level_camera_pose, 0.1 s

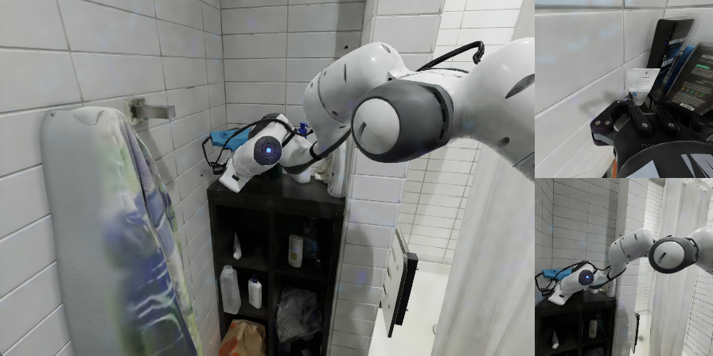R -141 331 868, -42 44 79, 89 2 46, 33. Camera 663, 0 38 92, 100 0 0
R465583467458544579589502546033

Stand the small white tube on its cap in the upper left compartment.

R475579448475546585596500528000
